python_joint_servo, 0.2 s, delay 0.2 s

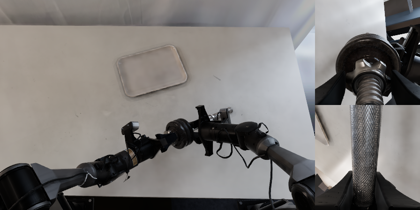R joints 14 90 -34 89 31 7, 266 -74 103, 31 65 -70, -80 -22 -56, 25. L joints -56 88 -20 6 -42 -77, 220 -1 142, 50 -76 -41, -4 -49 87, 55. Camera -14 21 930, 41 1 -91, 1 -100 -1
right.servo_j([0.244, 1.563, -0.592, 1.554, 0.535, 0.126])
right.gripper.move(0.025)
left.servo_j([-0.973, 1.533, -0.350, 0.098, -0.730, -1.339])
left.gripper.move(0.055)

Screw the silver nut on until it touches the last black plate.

right.servo_j([0.237, 1.554, -0.604, 1.555, 0.549, 0.132])
right.gripper.move(0.000)
left.servo_j([-0.983, 1.565, -0.350, 0.071, -0.781, -0.005])
left.gripper.move(0.051)
